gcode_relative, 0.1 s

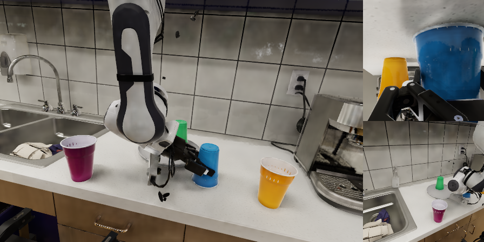R 503 -280 178, 30 -83 -47, 94 34 0, 76. Camera -15 -265 476, 94 16 -29, 20 -98 9

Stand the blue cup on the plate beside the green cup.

G91 G1 X-0.6 Y0.0 Z-3.5 A0.0 B0.0 C0.0 S75.8
